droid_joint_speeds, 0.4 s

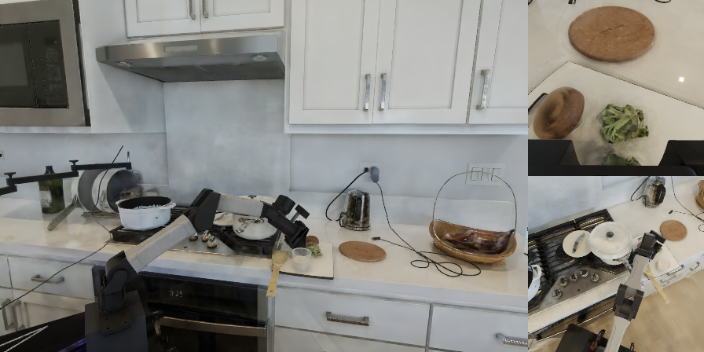R joints 0 154 137 -23 19 15, 662 -41 15, 72 -32 -62, -40 -92 1, 26. Camera -25 -814 497, 54 83 -17, 84 -54 1

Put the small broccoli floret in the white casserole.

[0.00, -0.11, -0.06, -0.02, 0.02, 0.00, 0.72]
